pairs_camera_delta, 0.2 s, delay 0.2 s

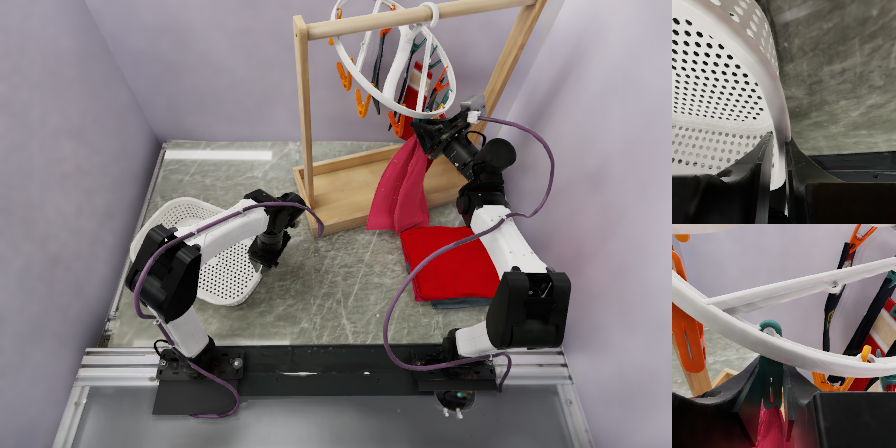R 183 -225 814, -61 -77 18, 78 -55 31, 15. L -192 113 946, -19 45 87, 89 45 -3, 11. Camera 957, 2 -52 -85

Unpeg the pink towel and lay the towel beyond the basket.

R: position x=-4 y=+1 z=+1 rotation rx=-0.9 ry=-0.6 rz=-0.7 grip=-15 | L: position x=-3 y=+4 z=+0 rotation rx=-0.3 ry=-1.5 rz=-1.4 grip=-11
